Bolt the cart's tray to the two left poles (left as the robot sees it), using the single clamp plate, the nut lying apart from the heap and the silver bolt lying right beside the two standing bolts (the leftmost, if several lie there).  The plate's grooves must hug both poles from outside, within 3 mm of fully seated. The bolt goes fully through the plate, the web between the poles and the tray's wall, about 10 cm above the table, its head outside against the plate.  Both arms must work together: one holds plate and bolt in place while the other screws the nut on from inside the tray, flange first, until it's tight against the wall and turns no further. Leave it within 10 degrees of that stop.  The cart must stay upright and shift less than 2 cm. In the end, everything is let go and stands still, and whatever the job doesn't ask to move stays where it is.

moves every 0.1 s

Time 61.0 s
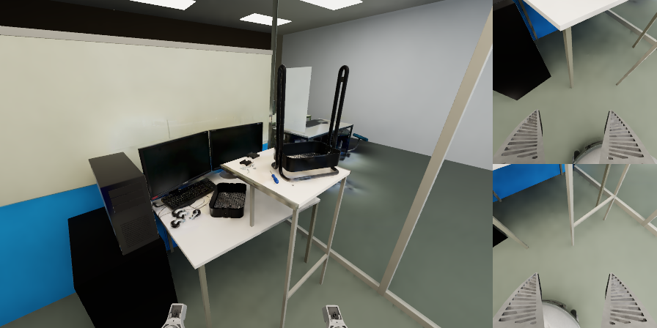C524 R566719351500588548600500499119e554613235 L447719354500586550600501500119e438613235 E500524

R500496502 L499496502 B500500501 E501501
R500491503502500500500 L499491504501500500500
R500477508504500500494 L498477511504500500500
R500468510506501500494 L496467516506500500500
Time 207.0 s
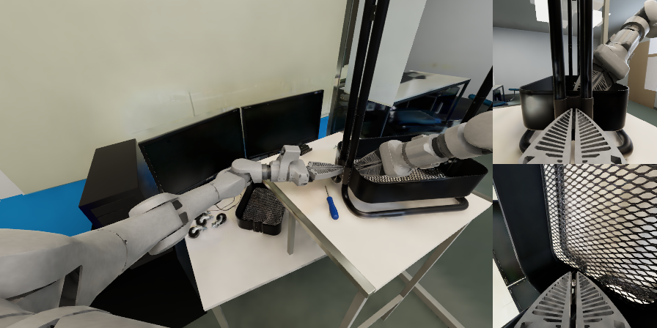C536 R583611385464570562501567425007e629557247 L572610384600507501501501400002e441571319 E513536

R502497502
hold
hold
hold
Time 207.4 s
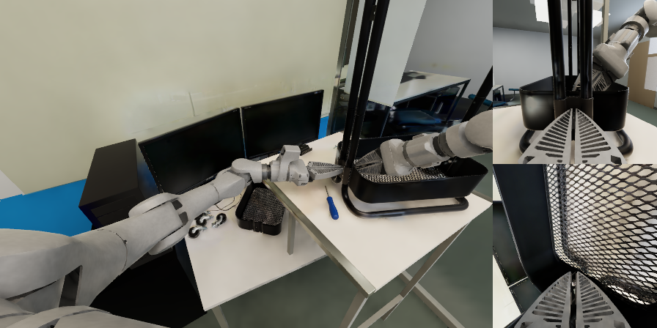C536 R584611385464570562501567426007e629557247 L572610384600507501501501400002e441571319 E513536

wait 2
R498499499
R497499499
R499499500
R500499500
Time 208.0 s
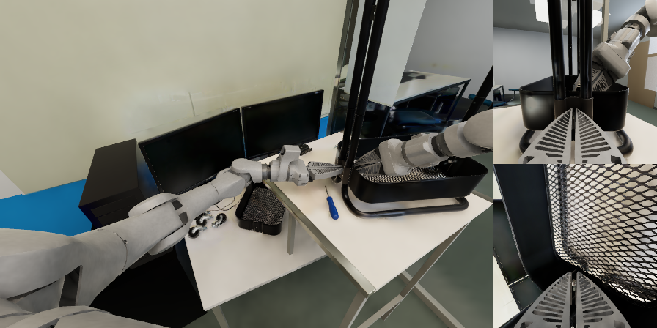C536 R582610385464570562501567426007e629557247 L572610384600507501501501400002e441571319 E513536

R499499499
R499500499
R500500499e502492500
R500500500e503491500
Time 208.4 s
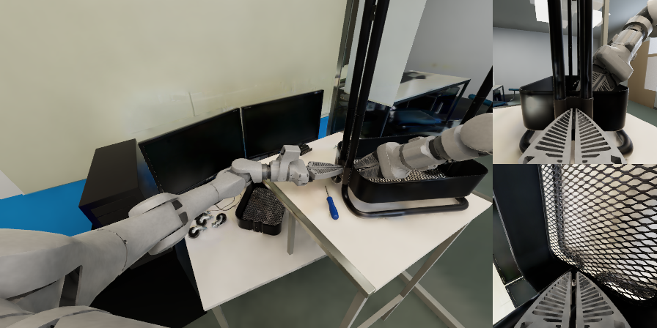C536 R581612384464570561502566425007e630556247 L572610384600507501501501400002e441571319 E513536

R501491504
R499494503
R498499500
R498500500
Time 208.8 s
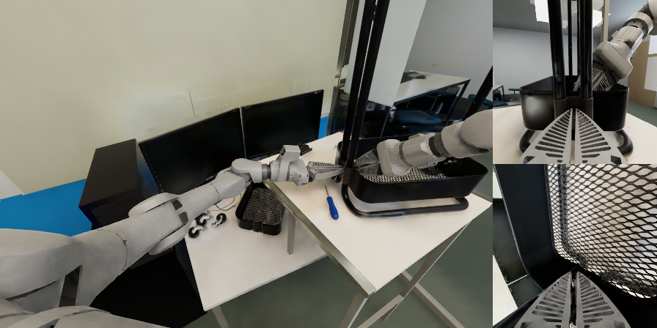C536 R581610385465570562502567426007e630555247 L572610384600507501501501400002e441571319 E513536

hold
R498500500
R499500500
hold
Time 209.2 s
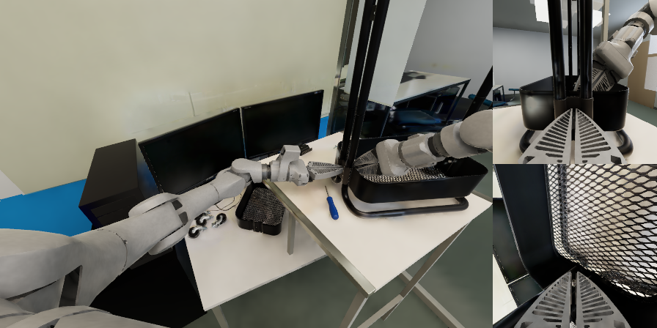C536 R580610385465570562502567426007e630555248 L572610384600507501501501400002e441571319 E513536

hold
hold
R499500501
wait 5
R499500500
R498500500
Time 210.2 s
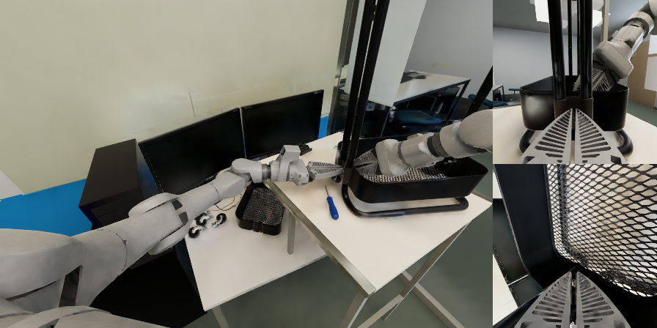C536 R580610385465570562501567426007e630555248 L572610384600507501501501400002e441571319 E513536

R498500500
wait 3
R498500500
R498500500
hold
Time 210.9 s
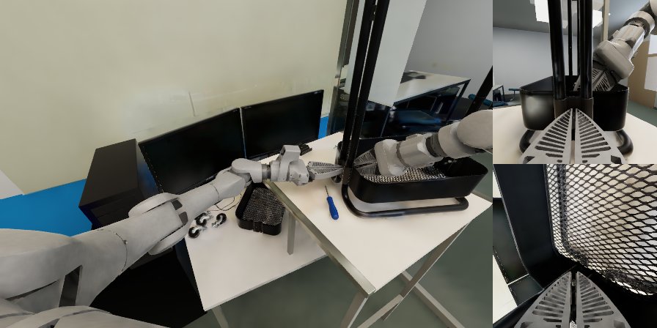C536 R579610385464570562501567426007e630555248 L572610384600507501501501400002e441571319 E513536

hold
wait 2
R499500500
hold
hold
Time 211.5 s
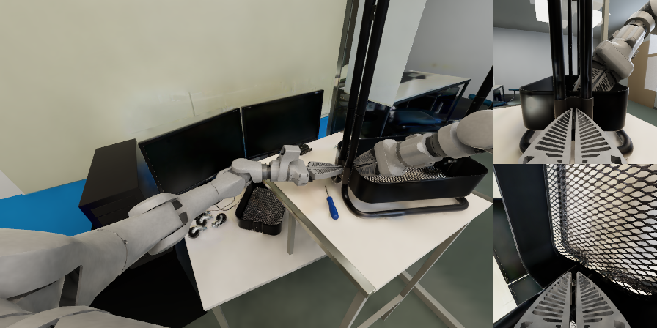C536 R579610385465570562501567426007e630555249 L572610384600507501501501400002e441571319 E513536

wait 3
R499500500497500500500
R499500499494500499500
R499499500491500500500
R499499501488500500500
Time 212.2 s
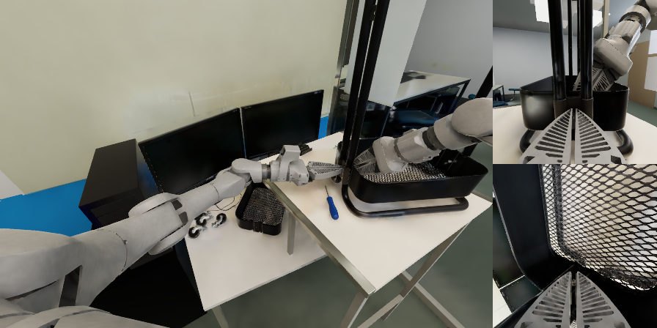C536 R579611384465576555502559419007e628555254 L572610384600507501501501400002e441571319 E513536

R499498501487501500500e493487531
R499498501487501500500e493483531
R500493502487500500500
R499495502487500500500
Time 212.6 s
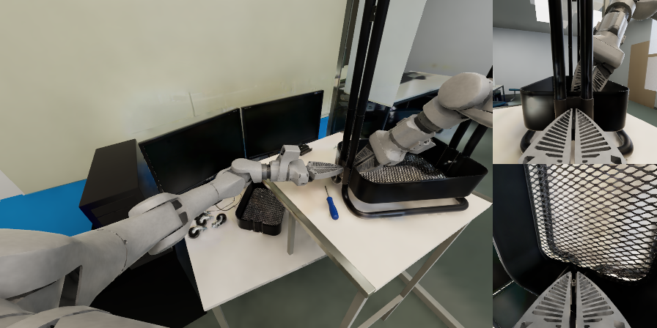C536 R579611384466585540501543410007e625549267 L572610385600507501501501400003e441571319 E513536

R498497503487500500500
R499493503488499500500
R498478512492499500500
R498478512493499500500
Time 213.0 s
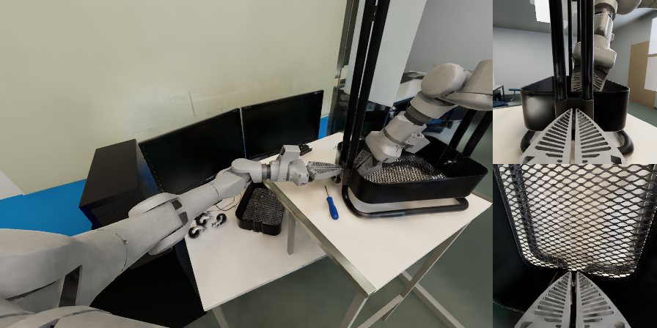C536 R580615382465591521500523403007e620534278 L572610385600507501501501400003e441571319 E513536

R497481512495499500500
R497482512498499499500
R497488508
R496492506
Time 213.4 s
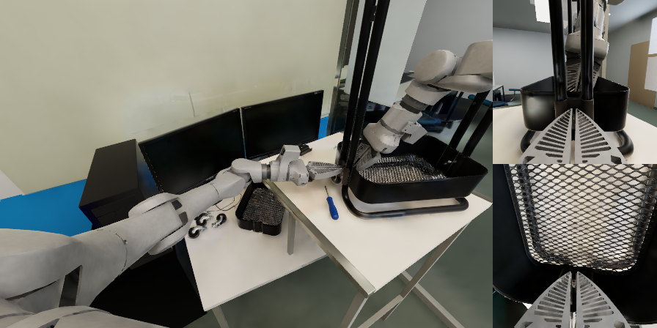C536 R580611385466593517501519402007e615524285 L572610385600507501501501400003e441571319 E513536

R497497502
R498499500
R498499500
R498499501
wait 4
R499500500500500501514
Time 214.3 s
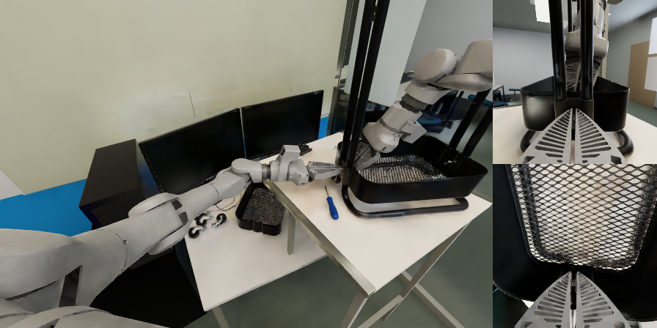C536 R579611385466592518501519402009e615523285 L572610385600507501501501400003e441571319 E513536

R499500500501500501510
R501501500501500500505
Re499494500
Re498494502
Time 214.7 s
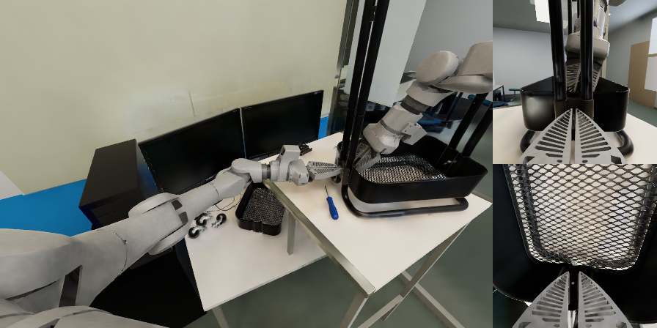C536 R579611385465592518501520402014e616523284 L572610385600507501501501400003e441571319 E513536

R500498501
hold
hold
hold
hold
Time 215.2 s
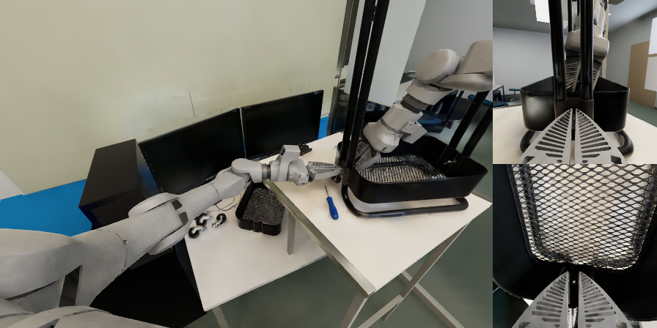C536 R579610385465592519501520402015e616522284 L572610385600507501501501400003e441571319 E513536

hold
hold
hold
R503501500
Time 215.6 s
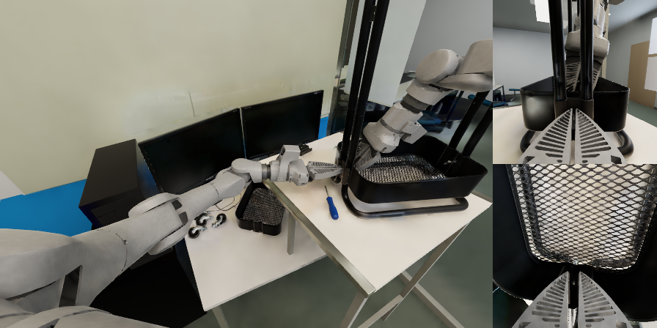C536 R579610385465592519501520402015e615522284 L572610385600507501501501400003e441571319 E513536

R506500501
R508502501499500499500
R508504501499500498500
R505505500e496491503
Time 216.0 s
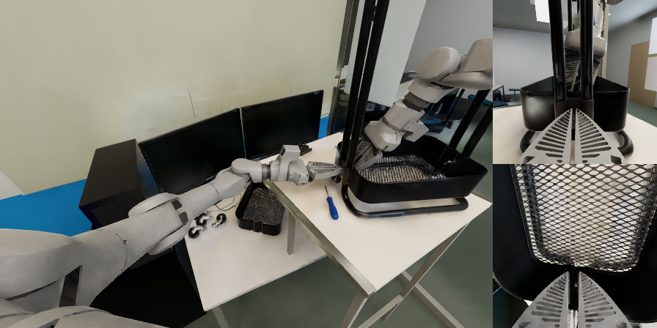C536 R581611385466592518501519402015e615521285 L572610385600507501501501400003e441571319 E513536

R503507499499501497507e494487505
R497499506500501496507
R496501504499501496505
R498504502499501496500
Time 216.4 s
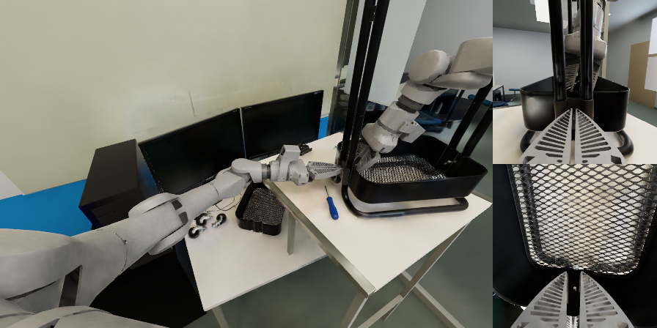C536 R580612386471594517501518402021e612518287 L572610385600507501501501400003e441571319 E513536

R499504501499501497500
R501504501e492491506
R502505501499500498500e492491506
R499499505
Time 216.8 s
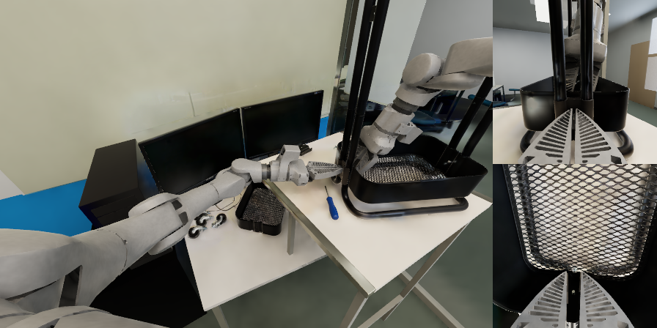C536 R580614386473595516502517401021e610515288 L572610385600507501501501400003e441571319 E513536

R499501503499500498500
R501503501
R501505499
R502506499
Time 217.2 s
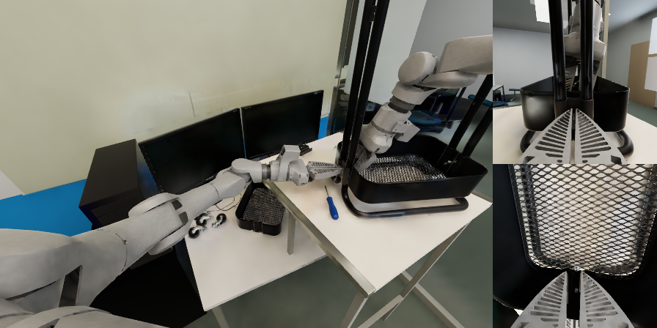C536 R580614386474595515502516401021e609515290 L572610385600507501501501400003e441571319 E513536

R502506499499501499500e494494504
R501506499e492492505
R498499503500500498500
R500500503
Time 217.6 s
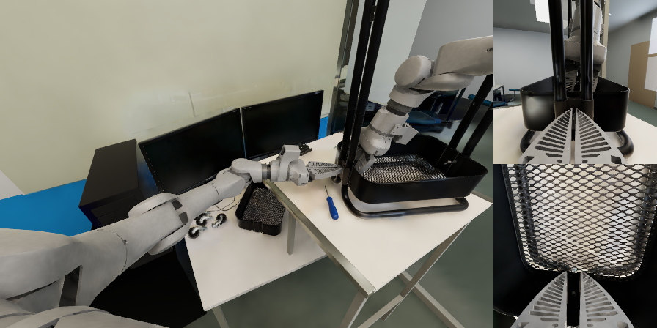C536 R579616386476596514502515401021e607513291 L572610385600507501501501400003e441571319 E513536

R502503502
R502504501499500499500
R502505499
R501505499
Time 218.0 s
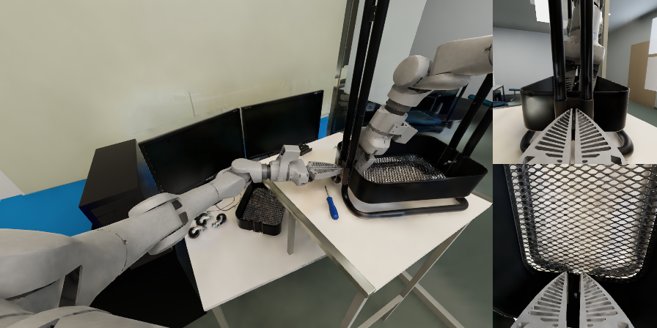C536 R580616386477596514502515401021e606513291 L572610385600507501501501400003e441571319 E513536

R500504499e496498503
R500503499e496498503
R500499502
R500498502
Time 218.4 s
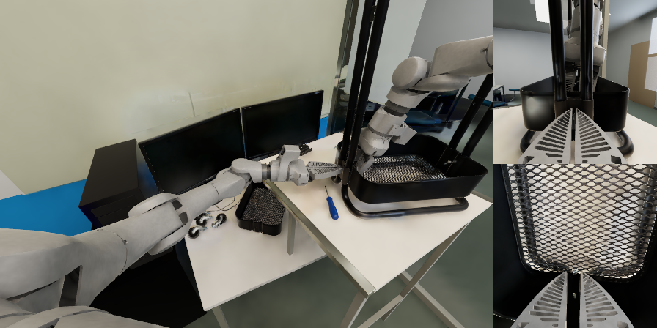C536 R579617386476596514502515401021e605513292 L572610385600507501501501400003e441571319 E513536

R502501500
R502502499
R502501500
R501501500
hold
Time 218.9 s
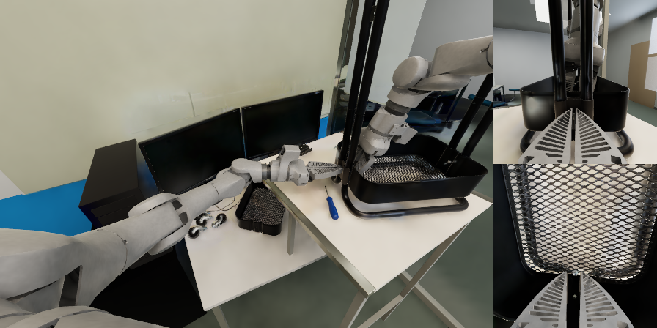C536 R580617386477596514502514401021e605513292 L572610385600507501501501400003e441571319 E513536

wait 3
R499502500
R499503500
R499503500
R499504500
R500505499
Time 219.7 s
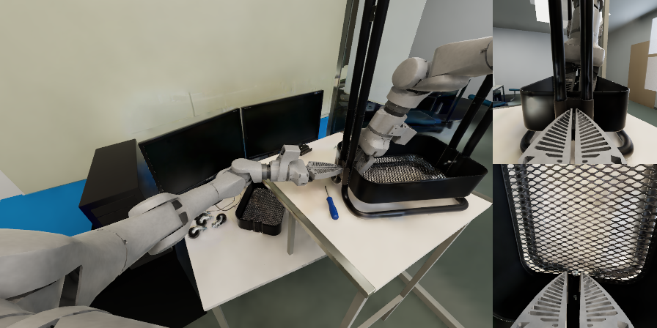C536 R580617386477596514502515401021e605513292 L572610385600507501501501400003e441571319 E513536

R500504499e495497503
R500504499e495496503
R498500503
R499500503
